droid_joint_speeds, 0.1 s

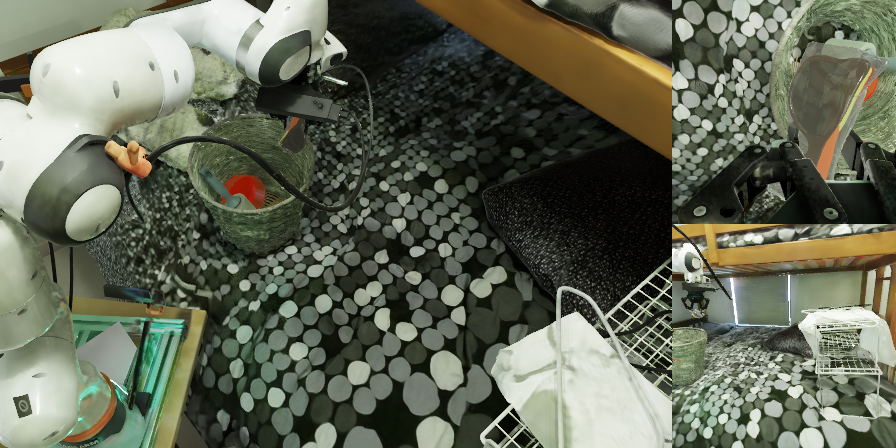R joints 27 9 33 -104 4 117 -30, 546 -300 388, 15 10 -98, 4 99 11, 38. Camera -289 -461 1134, 62 6 -78, 9 -100 0

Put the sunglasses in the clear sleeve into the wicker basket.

[0.06, -0.06, 0.05, -0.09, 0.02, 0.04, 0.09, 1.00]
